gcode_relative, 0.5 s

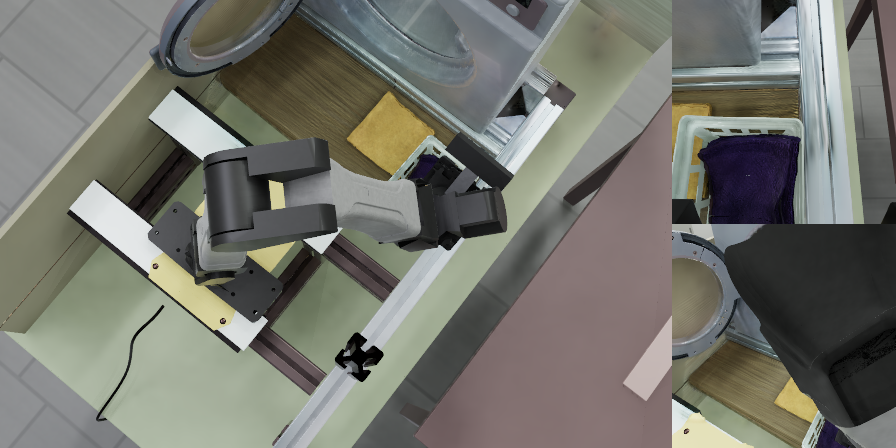R 257 -204 62, 53 0 -85, -3 -100 -2, 41. Camera -15 -230 1259, 14 11 -98, 62 -78 0

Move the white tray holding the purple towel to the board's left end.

G91 G1 X5.0 Y-0.9 Z-12.2 A0.1 B0.1 C-0.1 S0.0
